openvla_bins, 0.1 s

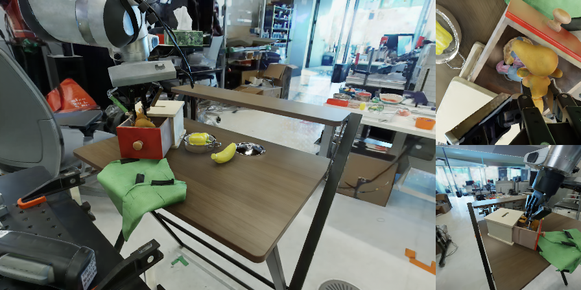R -213 -80 682, -7 75 66, -88 26 -39, 22. Camera 323, 3 -91 -40

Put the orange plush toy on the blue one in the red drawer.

128 130 129 128 128 128 0
